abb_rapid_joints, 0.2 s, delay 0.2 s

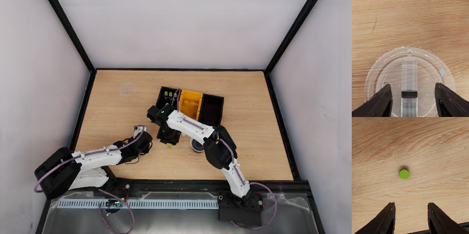R joints 57 127 109 -77 -3 63, 219 44 77, -9 -4 -100, -11 -99 5, 33. L joints -42 69 20 -10 -24 -36, 230 187 35, 63 -2 -78, -1 -100 1, 41. Camera -133 -22 968, 49 5 -87, 11 -99 0
T_ROB_R: MoveAbsJ [57.1,127.4,109.0,-76.6,-2.8,63.3], vmax, fine, tool0;
T_ROB_R: g_MoveTo 33.2;
T_ROB_L: MoveAbsJ [-41.6,68.8,19.9,-10.2,-24.1,-35.6], vmax, fine, tool0;
T_ROB_L: g_MoveTo 41.4;

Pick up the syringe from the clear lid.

T_ROB_R: MoveAbsJ [57.2,124.8,110.9,-77.6,-2.2,65.5], vmax, fine, tool0;
T_ROB_R: g_MoveTo 34.1;
T_ROB_L: MoveAbsJ [-41.5,69.3,18.6,-9.4,-23.9,-35.3], vmax, fine, tool0;
T_ROB_L: g_MoveTo 42.3;
